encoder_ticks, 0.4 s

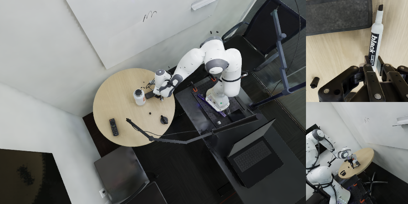R joints 49 26 9 -135 27 154 -137, 416 -225 37, 7 25 -96, -98 20 -2, 17. Camera 715 140 1384, -15 -26 -95, -86 50 0
2600,2342,2153,509,2355,3797,489,17

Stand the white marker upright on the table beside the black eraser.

2654,2344,2188,497,2357,3825,572,0
